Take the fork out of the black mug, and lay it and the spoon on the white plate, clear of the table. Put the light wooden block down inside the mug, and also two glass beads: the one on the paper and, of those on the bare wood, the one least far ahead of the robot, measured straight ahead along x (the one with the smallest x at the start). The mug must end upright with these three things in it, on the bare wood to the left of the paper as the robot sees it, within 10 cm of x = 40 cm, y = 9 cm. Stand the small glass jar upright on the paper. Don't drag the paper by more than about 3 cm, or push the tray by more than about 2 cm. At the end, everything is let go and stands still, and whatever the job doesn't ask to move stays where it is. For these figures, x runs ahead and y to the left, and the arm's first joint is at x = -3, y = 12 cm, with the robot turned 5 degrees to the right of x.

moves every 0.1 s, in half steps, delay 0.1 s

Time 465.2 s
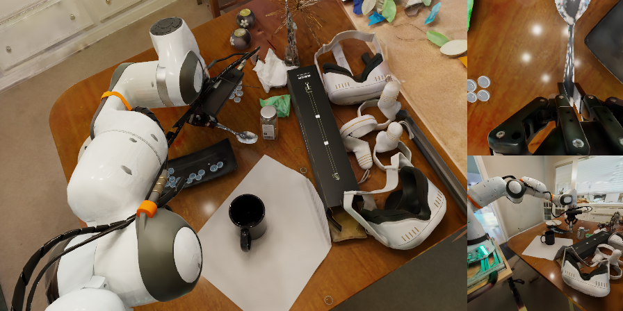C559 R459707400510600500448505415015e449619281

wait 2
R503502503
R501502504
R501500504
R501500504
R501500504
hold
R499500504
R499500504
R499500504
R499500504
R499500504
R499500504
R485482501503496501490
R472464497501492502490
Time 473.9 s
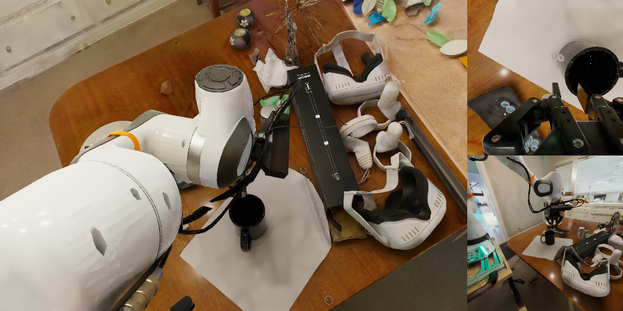C559 R484686339500600497489497401028e458561240

R504502501506500500500
R503500503506500500500
R503498503506500500500
R503498503506500500500
hold
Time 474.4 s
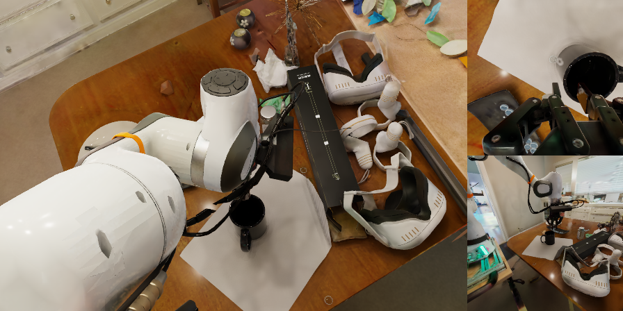C559 R484687339500600498490498401028e458560240

hold
hold
hold
hold
hold
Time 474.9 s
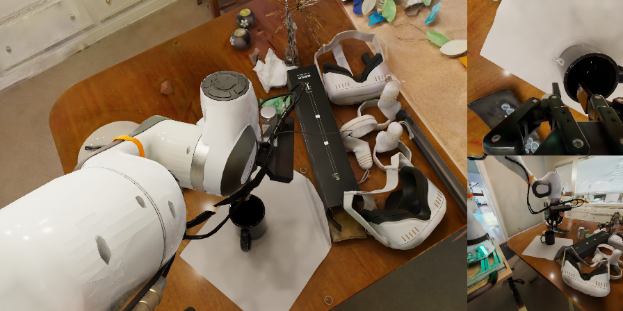C559 R484687338500600500490500401028e458560239

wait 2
R503520501
R504540501
R504558501
R505570502
R504566505
R503556508
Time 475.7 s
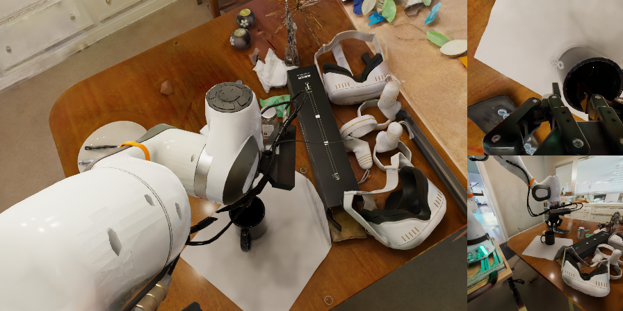C559 R485693337499600500490500401028e458561241

R501540510
R501528510
R501518510
R503512509
R503510509499500498471
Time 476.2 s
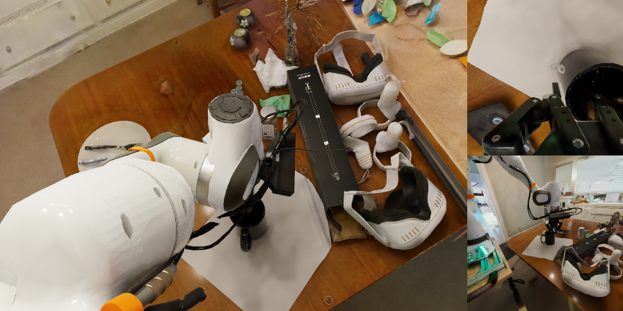C559 R484698337499600500490500401028e458563245

R503508509499500498471
R503508508499500498474
R503510508499500498484
R502510506497500499492
R502508506497500499493
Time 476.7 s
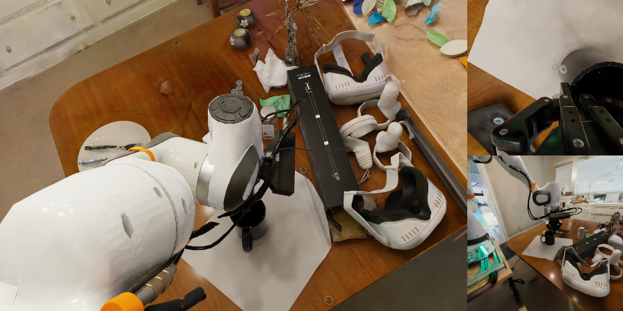C559 R485698338499600501490500401007e458563245

R502508506497500499493
R502508506
R502508506
R502508506
R502508506
R502508506
R502508506
R502508506
R502508506
R502494506
R502482506
R502460506
R502438506
R503440503
R502446499
R502458493
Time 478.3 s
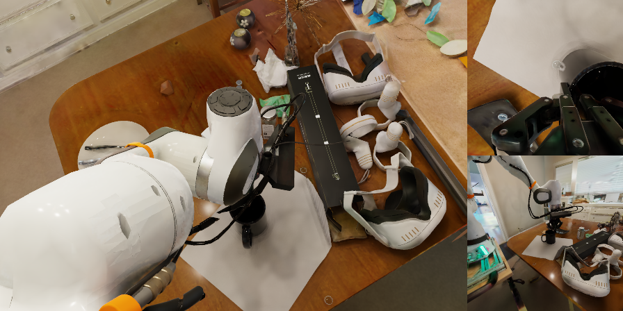C559 R484695340499600501491501400007e458563244

R503466490
R503470490
R503472490
R504474492
R501480496
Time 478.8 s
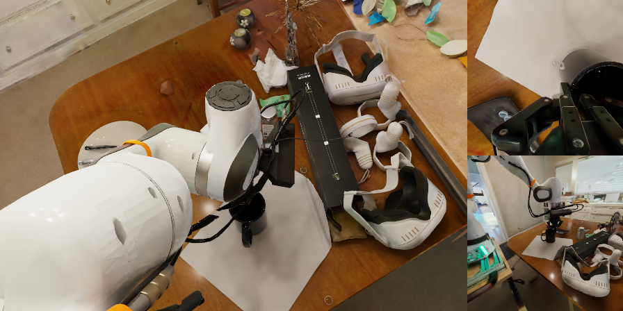C559 R485692339500600500490500400007e458562243

R499488498
hold
R497504499
R498506501
R498506501
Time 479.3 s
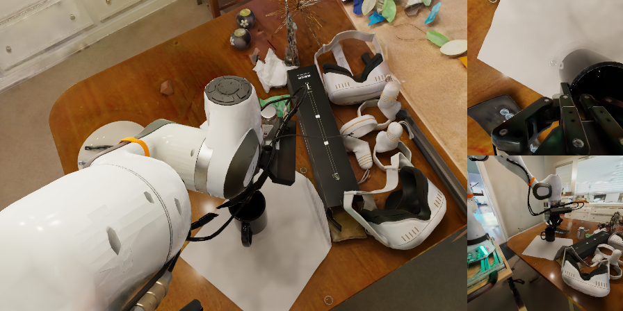C559 R485690339500600499489499401007e458561241

R498506501
R500506500
R500506500
R502506499
R502504499
hold
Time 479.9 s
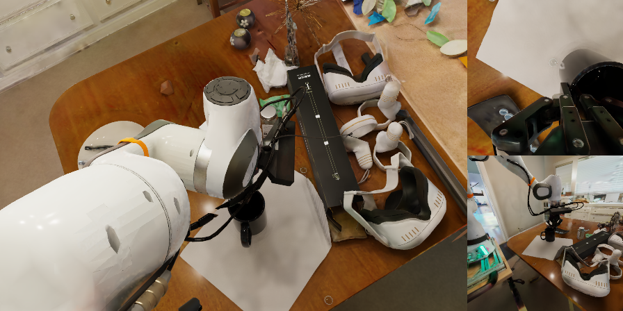C559 R485690338500600499490499401007e458561241

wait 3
R489482498
R476466491
R437460471
R400458448
R366468424
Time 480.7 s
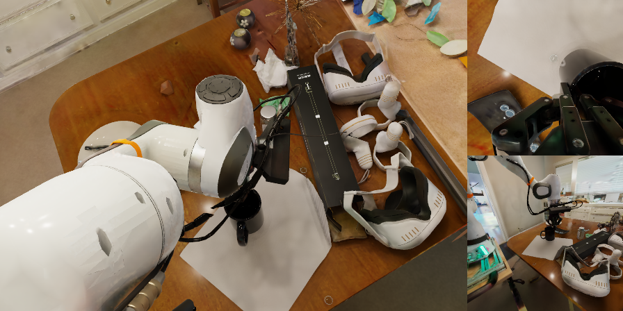C559 R479688338501600500489500401007e457560238

R345478407
R342488402
R346494403
R351500405
R354506409
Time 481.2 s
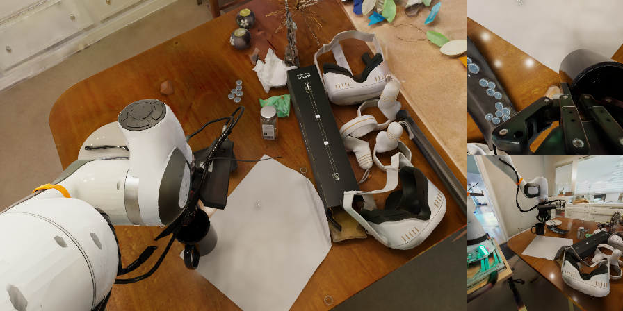C559 R449687323500600497490497401007e453555227

R363512416506502500493
R371518422506502500493
R403528438
R429534453
R465538472
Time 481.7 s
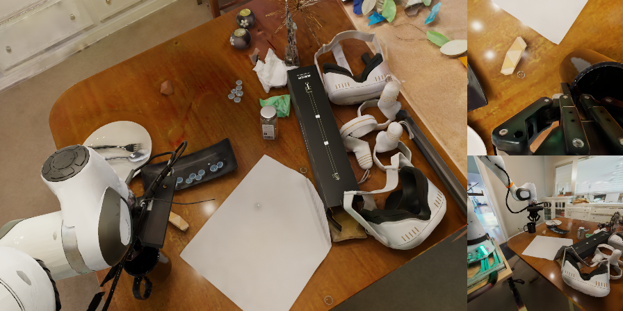C559 R425692310500600498490498401007e450553222

R487540487
R499536498
R501532504
R499522504
R499512504
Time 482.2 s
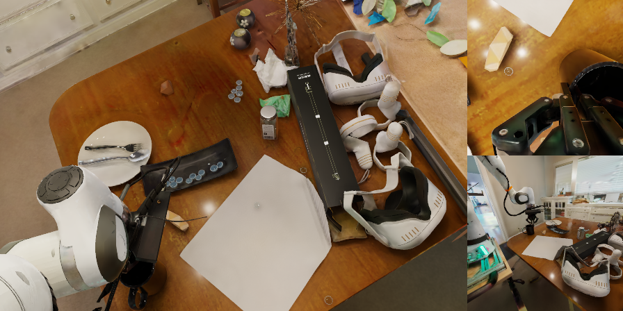C559 R424698307501600499489499401007e448554224

R499506504
R499504504
R499504504
R499504504
hold
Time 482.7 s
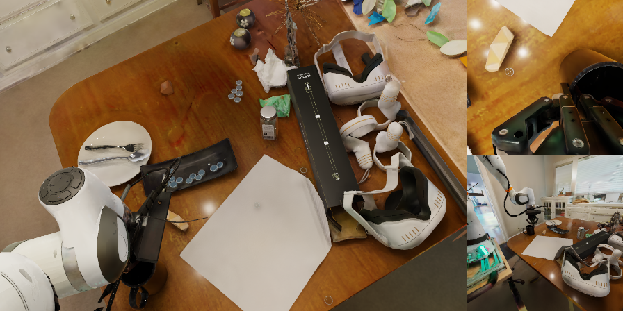C559 R424698308500600500489500401007e448554225

hold
hold
hold
R500504500500500500519
R500502500500500500519
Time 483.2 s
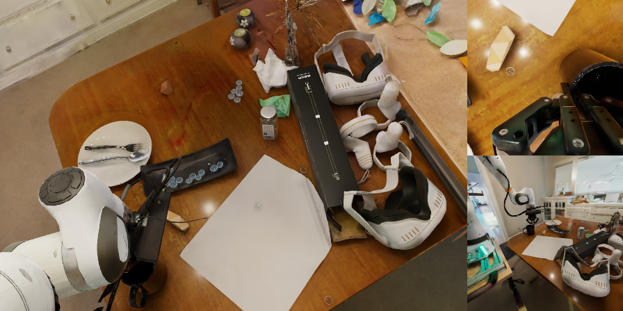C559 R424698308500600500489500401007e448554225

R500502500500500500518
R501502497498500501509
hold
hold
R499470498
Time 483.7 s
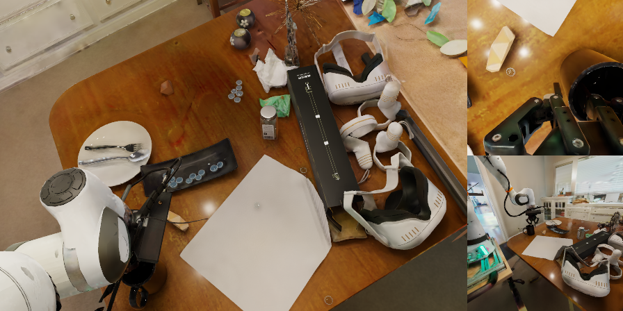C559 R424699309500600500489500401026e448554224

R499444498
R527412510498504501500
R555388523498508501500
R602408545498512501506
R638436562498512501506
R659478570497512499508
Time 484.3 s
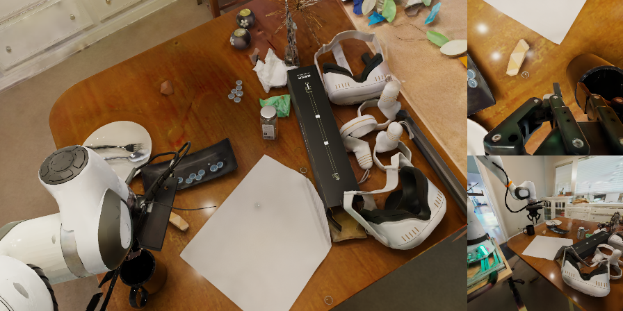C559 R434686315499600502482502402032e452553220

R665506574496510499500
R660526578494510500506
R654538584494510500500
R649550588494510500500
R646558593494510502500
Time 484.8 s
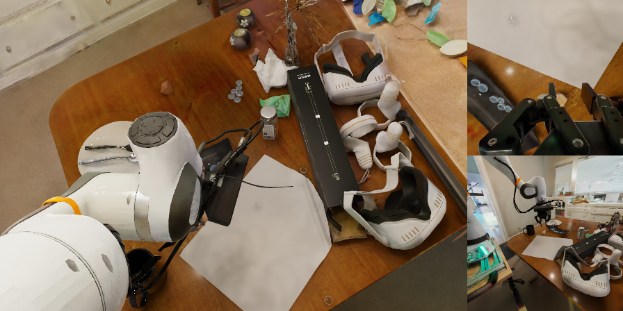C559 R463687326500600502472502404038e455555227

R631572586494510502500
R617582582496508501500
R579580564496506501500
R549576551
R521550537
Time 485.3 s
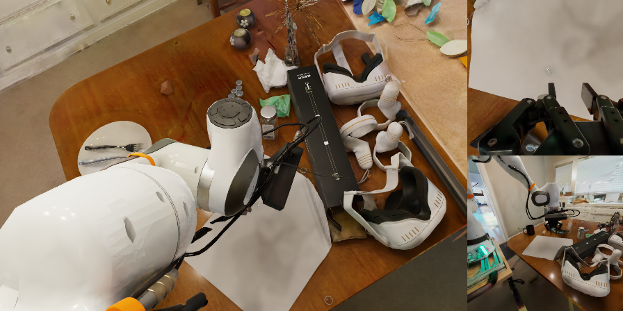C559 R486700336500600500463500407038e459563245

R505524528
R500504523
R498494520
R497492516
R498494513
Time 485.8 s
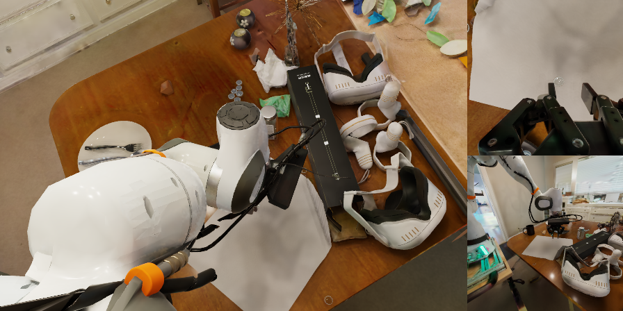C559 R488706339501600499463500407038e459568251

R497496510
R498498505
hold
hold
hold
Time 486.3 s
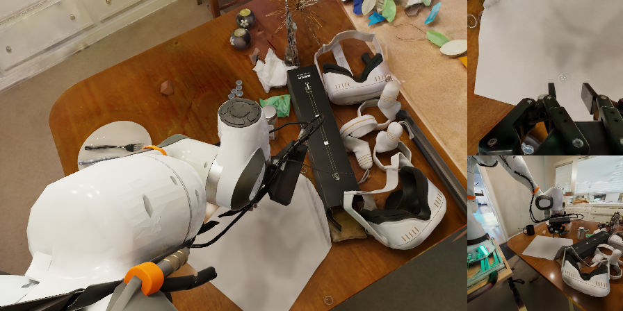C559 R488705341500600501464501407038e459568251

hold
hold
hold
hold
hold
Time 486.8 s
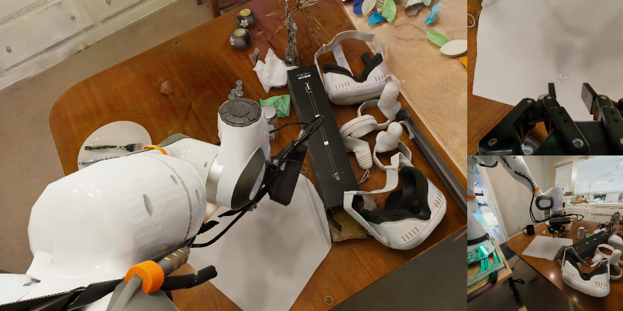C559 R488705341500600500465500406038e459568251

R501518502
R501536504
R501554504
R502566506
R503560509
R506550511
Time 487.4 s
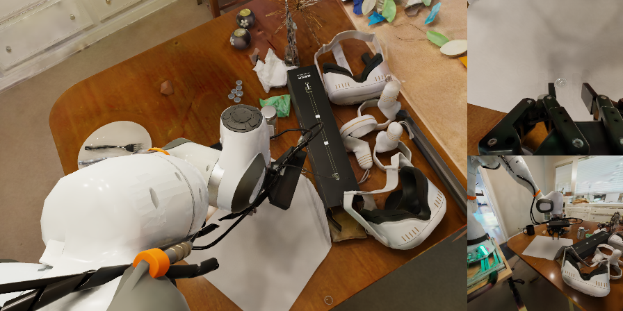C559 R487712340499600498464498407038e459570254

R506532513
R508520512
R508510512506500498500
R508506512506502500500
R508506510506500498461
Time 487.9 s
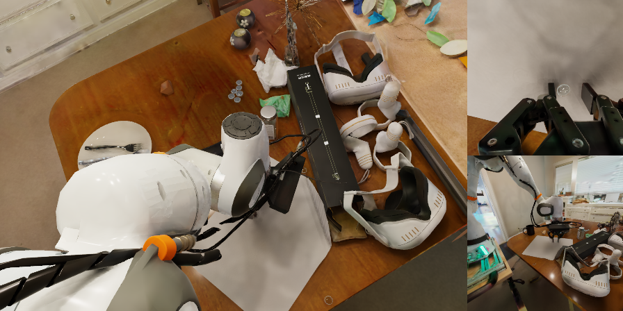C559 R487717340499600497464497407038e459573257

R508508510506500498461
R507508508506500498464
R506510504504500499474
R504510501502500499483
R504508499502500499485
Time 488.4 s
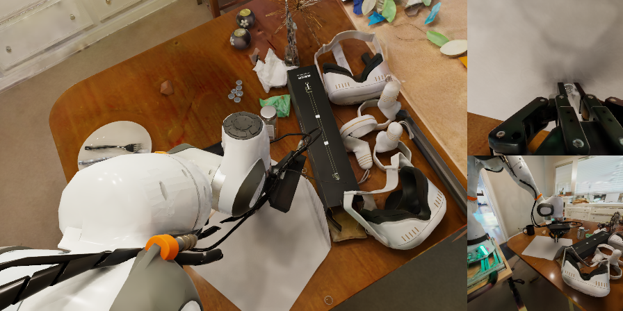C559 R487717341499600499464499407015e460574258

R504488499502500499485
R504470499502500499485
R504438499
R504410499
R502416495
